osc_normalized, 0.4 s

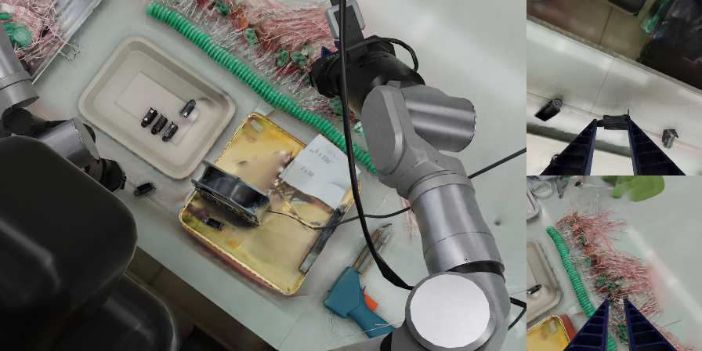R 518 -67 219, 35 61 -71, 87 -50 -1, 20. L 157 149 34, 5 2 -100, -41 91 0, 36. Camera 156 -201 1197, 14 10 -98, 58 -81 0

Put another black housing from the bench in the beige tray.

[0.000, 0.000, 0.000, 0.000, 0.000, 0.000, 0.63, 0.051, 0.001, 0.083, -0.161, 0.086, 0.152, 0.42]
